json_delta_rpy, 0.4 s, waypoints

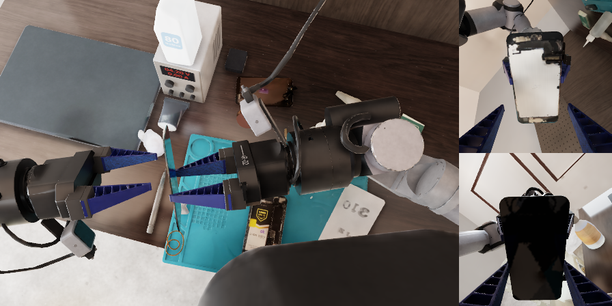R 286 86 227, -1 100 0, 70 0 -71, 66. L 301 123 244, -1 -100 1, 72 -1 -70, 82. Camera 131 32 777, 33 -4 -94, -11 -99 0

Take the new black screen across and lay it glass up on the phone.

{"right": {"position": {"x": -9.9, "y": -49.0, "z": -32.7}, "rotation": {"roll": -19.4, "pitch": 9.0, "yaw": -13.3}, "grip": 0.59}, "left": {"position": {"x": 0.8, "y": 70.3, "z": -1.2}, "rotation": {"roll": 0.2, "pitch": 0.0, "yaw": 0.1}}}
